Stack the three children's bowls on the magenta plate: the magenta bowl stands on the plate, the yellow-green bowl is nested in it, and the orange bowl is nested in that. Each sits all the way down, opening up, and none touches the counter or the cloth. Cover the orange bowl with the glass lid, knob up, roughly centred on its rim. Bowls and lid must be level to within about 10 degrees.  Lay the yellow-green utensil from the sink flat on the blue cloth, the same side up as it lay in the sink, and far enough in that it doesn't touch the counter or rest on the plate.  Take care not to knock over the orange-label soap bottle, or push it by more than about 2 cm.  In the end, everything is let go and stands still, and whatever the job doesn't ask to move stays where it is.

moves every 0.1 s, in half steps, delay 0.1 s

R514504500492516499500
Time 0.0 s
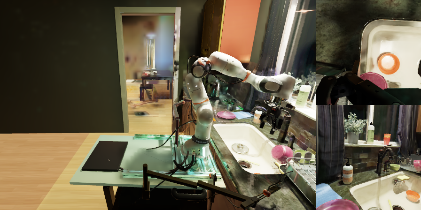C521 R666635484478597489491509599088e572544535

R530510501486532498500
R556518499473556497500
R575524495463574497500
R591526489459584498500
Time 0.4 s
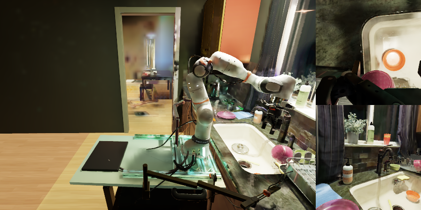C521 R669637485478597486510516598088e575543535

R596528483454590498500
R600528478454592498500
R601526477453594497500
R600526478454594498500
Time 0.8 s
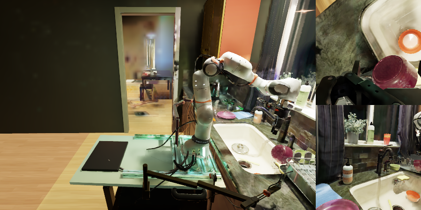C521 R681641486472593478552534578088e590543534

R596524480456594500500
R595522481456594500500
R593520482456592500500
R580516485462578502500
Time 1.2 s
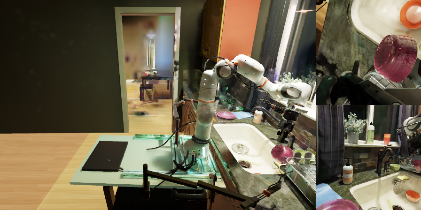C521 R694646486463589474582544536088e609546532

R567510487468562503500
R546502489479538505500
R527494490488522504500
R514488492492510503500
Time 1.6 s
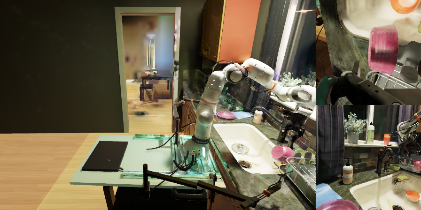C521 R703650485456586474588547505088e622552529

R505486494495506503500
R501486494497504502500
R499488496
R499492496
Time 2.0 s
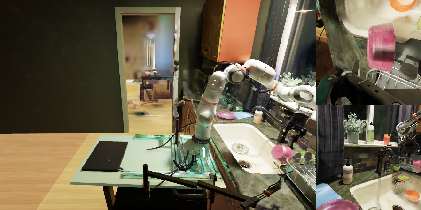C521 R704649484455586474588547501088e624553529

R500498497
hold
hold
hold
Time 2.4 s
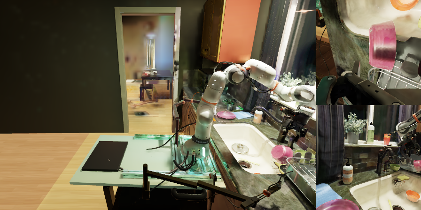C521 R704648484454585474588548500088e625553529

hold
hold
hold
R485520493500500500486
R471542487500500497486
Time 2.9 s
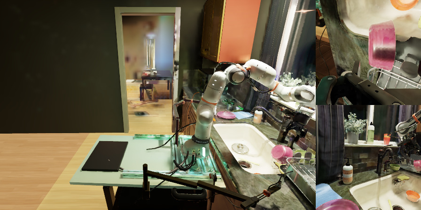C521 R704648484454585474588548500087e625553529

R462560481500500497489
R456570477
R456568477
R460564479
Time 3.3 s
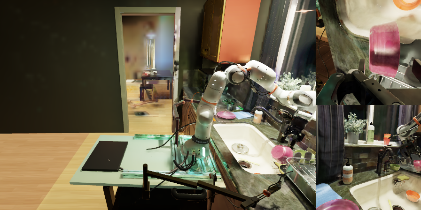C521 R700655482453584474587549500075e625553528

R471542487
R480526492
R488512497501498494500
R490506497501498494500
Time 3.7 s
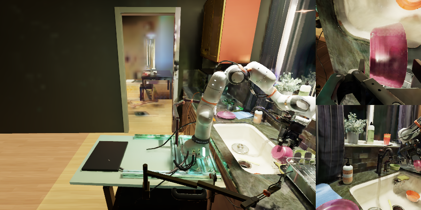C521 R697661480452584474587549500075e625553528

R493504497501498494460
R493506497501498494460
R490504497501498494460
R490502497500500497460
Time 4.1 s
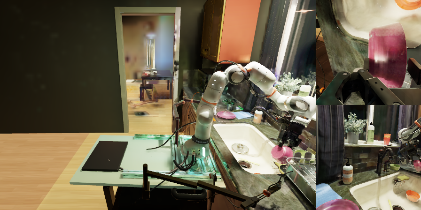C521 R697662480453585474588548500058e624553528

R492500499500500497460
R497500500502500499460
R497500500500500500460
R497500500500500500460
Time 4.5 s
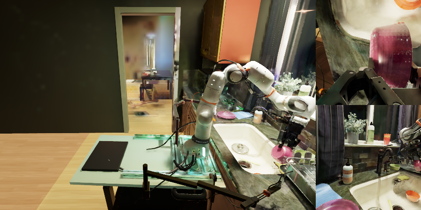C521 R696662479455585474588547501050e622552528

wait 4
R480488502
R460476506
R443464514
R432456519502498499490
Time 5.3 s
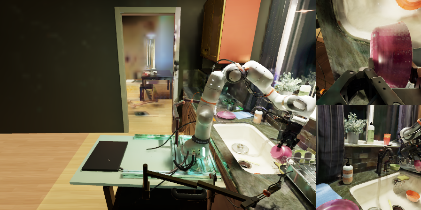C521 R694661480455585474588547501050e620551528

R429452546508490494490
R431450569515482490490
R430452615526470479490
R430454656537462469490
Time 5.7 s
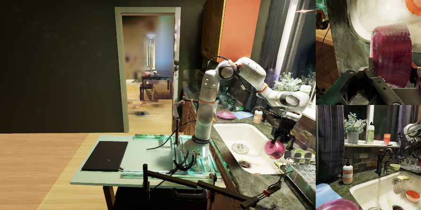C521 R684656484458587475589545506050e607546531

R428456684542454462490
R427456693544450459490
R433460695546446457490
R441464695546442457490
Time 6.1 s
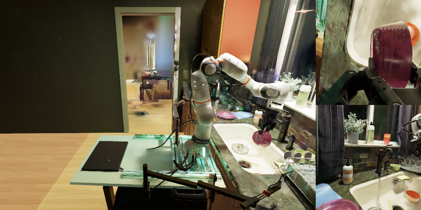C521 R675650509476596486590527533050e581543537

R453468696545438460490
R465472698545436460490
R476474700546434462490
R480476699546432462490
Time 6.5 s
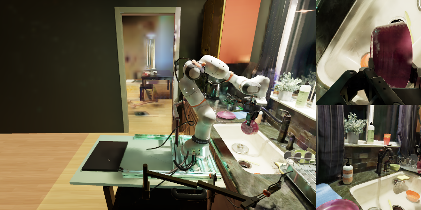C521 R668647538496600503578501563050e555549535

R487478699548434463490
R492480698547438466490
R498484696547444469490
R504488694546448472490
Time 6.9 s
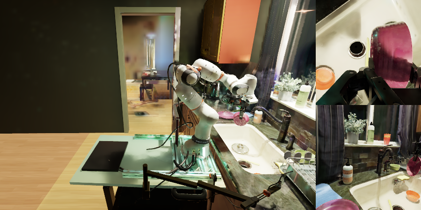C521 R666645567509596526551473582050e547554524

R513494693545454477490
R520502692545460480490
R534512692543466484490
R543522691541472488490
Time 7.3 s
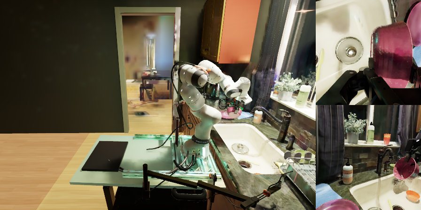C521 R665645596514585550525448582049e557552514

R556532691539478492490
R569534692535484494490
R581538695533486494490
R589540700532488489490
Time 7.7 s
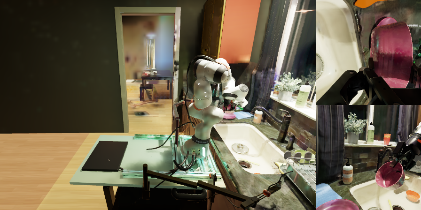C521 R667649622509571570514429569049e582546518

R596540702531490488490
R594538703532490487490
R587532676528492487490
R576528647523492488490
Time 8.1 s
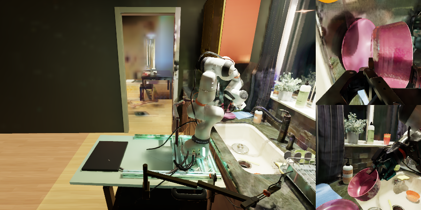C521 R674654648506557582509418557049e598544542

R558518601515496490490
R543504567510498493490
R533492546508500494490
R524482534508500494490
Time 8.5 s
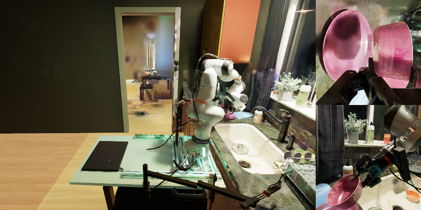C521 R679660659505553585505415553049e603547558

R519480530508500497490
R518482529508500497490
R515488524
R510498517
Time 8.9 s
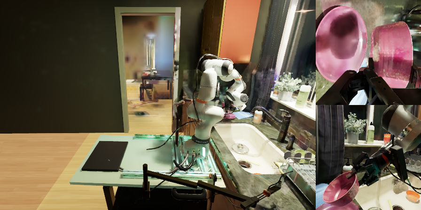C521 R681657662506551586504414550049e604548559

R504504509
R501504504
hold
hold
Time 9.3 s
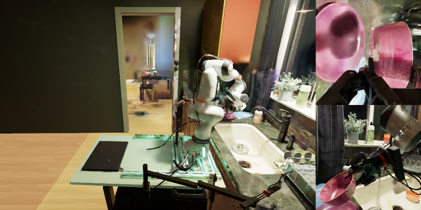C521 R683658663506550586504413550049e604548561

R496498498
R498498497
R498498497
R498498497
R496498498
R496498498
R496498498
R499526513
R504556529
R506584540500502500490
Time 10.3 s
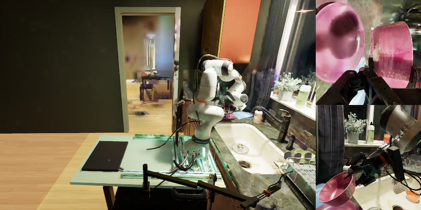C521 R682658664507549587504413549049e605549563

R511606546
R512606541
R512598531
R514578520
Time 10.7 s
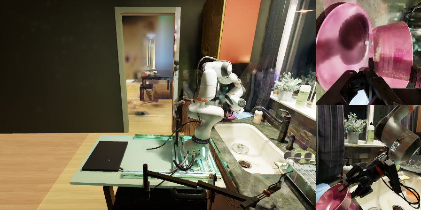C521 R682670668507549587505413549049e607553572

R514560512
R514536510
R511520509
R509510509
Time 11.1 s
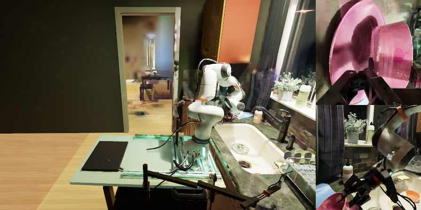C521 R683678669507550586504413550049e609557578

R507506507
R506506508500500500514
R506506508498502501506
R504512509491502501512
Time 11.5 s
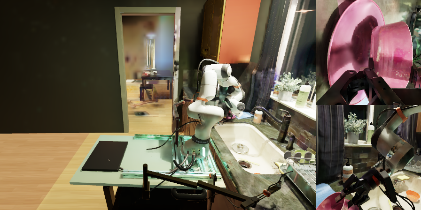C521 R683678670507549587504413549052e610558579

R503516508481500501507
R502522506475502503511
R499526506469500505506
R498526504466500504511
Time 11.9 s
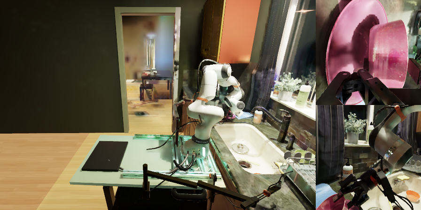C521 R684680671508554584505416554065e610559580

R497528502462500505506
R496524491464500504506
R498520480465500503500
R498508462465502503500
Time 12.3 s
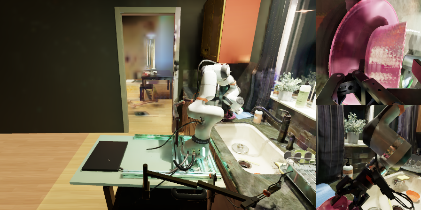C521 R683683671506566575506425566074e609559581

R498494452467502502500
R498486462476502500500
R496482474486502500500
R492484479491502501500
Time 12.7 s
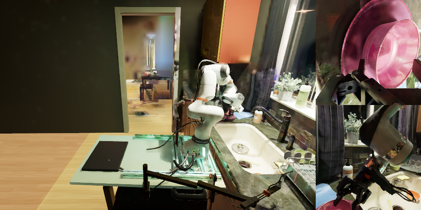C521 R684684668505576565506435575075e608559581

R492490479493502500500
R492494479493502500500
R490494480493502500500
R488492484
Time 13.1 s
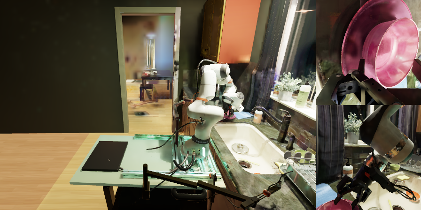C521 R684683667506577564506436577075e607558580

R490492490
R494494495
R499498496
hold
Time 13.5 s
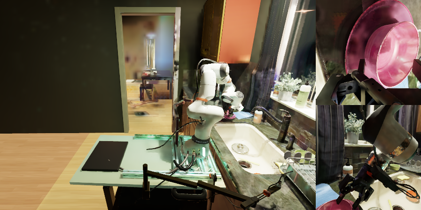C521 R683682665506578562507437578075e606557579

R503502500
R502502503
R502502503
R502502503
R502502503
R502502503
R502502503
R502502503
R500474486491500501500
R499448468481500501500
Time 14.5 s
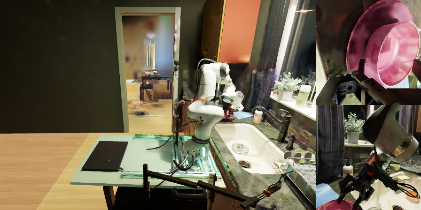C521 R683682665506579562507438578075e606556578

R489430427480504502500
R474420391484508504500
R451432346490512507500
R434446316495514511500
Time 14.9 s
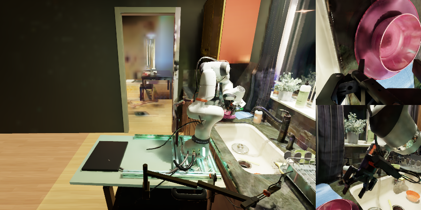C521 R685674656507586551508448585075e604552569

R423454299498514511500
R418458296501514512500
R423456299503516510500
R429456302504518509500
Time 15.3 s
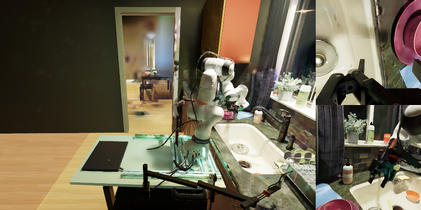C521 R679670627508589545517454587075e599544544

R443456307504524509500
R451460311503526510500
R468468314500530510500
R483474315497532510500
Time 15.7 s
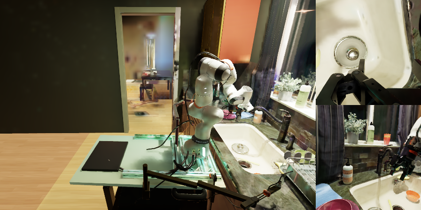C521 R675665597510590543530456585075e585545520

R500482318495538511500
R514486320493542510500
R529494321491546511500
R539498322489548513500
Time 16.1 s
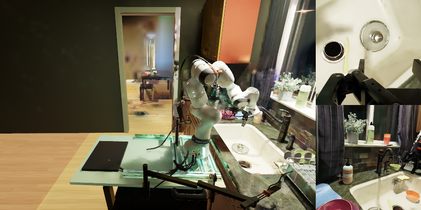C521 R678663568515592537548460578075e569548515

R556504324489548515500
R570508327489548515500
R590516330489548515495
R599526333488548518495
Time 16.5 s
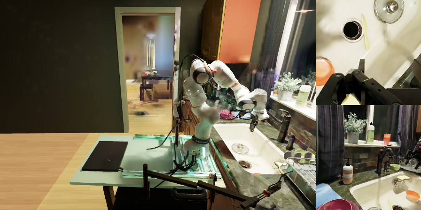C521 R686662542521593529567465565074e568547520

R615534338489548515486
R629540344488548514490
R646546353490548510481
R656552361491548509490
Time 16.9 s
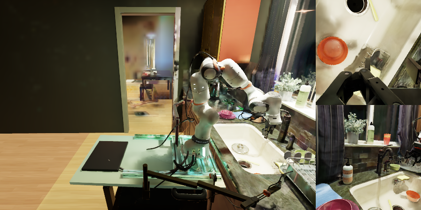C521 R700664518523595519583471548058e585544525

R663554366490548507481
R665556370490546507490
R643550390491538504487
R620544409493530505500
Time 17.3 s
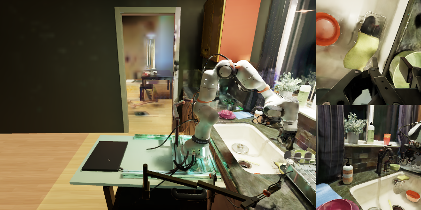C521 R721669500525596509592474528038e610547532

R578532444498518504500
R548520471501510502500
R526510491504506502500
R514502502506504501500
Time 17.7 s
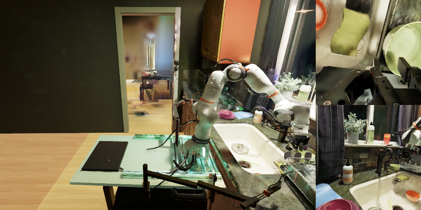C521 R732674490524597502595476521034e625553536

R508500504508502501500
R506500505508502501500
R505502504506502501500
R506504501
